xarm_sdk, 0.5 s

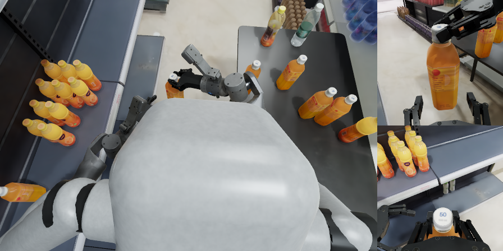R 458 129 252, 37 82 -43, 91 -41 0, 31. L 391 172 170, 84 -49 -24, -51 -86 1, 71. Camera 17 26 894, 37 4 -93, 11 -99 0
right.set_servo_cartesian([457.7, 128.9, 252.5, 180.0, -64.7, 65.8])
right.set_gripper_position(362)
left.set_servo_cartesian([390.8, 172.0, 170.4, 177.2, -76.0, -27.7])
left.set_gripper_position(838)

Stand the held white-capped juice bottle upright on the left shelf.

right.set_servo_cartesian([457.7, 128.9, 252.4, 179.9, -64.7, 65.8])
right.set_gripper_position(0)
left.set_servo_cartesian([450.6, 134.4, 164.4, 180.5, -76.0, -30.3])
left.set_gripper_position(850)
